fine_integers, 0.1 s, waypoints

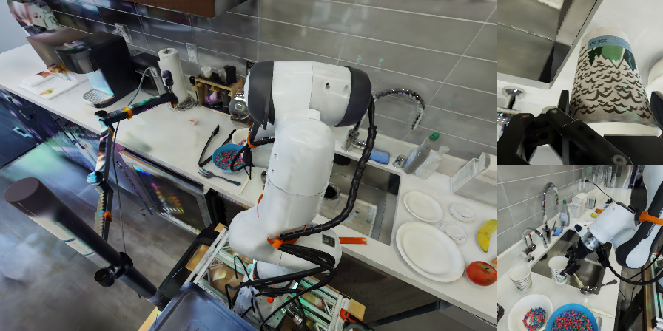R 503 236 303, 54 25 -80, -42 91 -1, 81. Camera -223 -43 1052, 55 34 -76, 52 -86 0
50331,23620,30310,-5478,24479,1742,8110

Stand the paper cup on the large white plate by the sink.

50315,23512,30516,-5379,24536,1772,8183
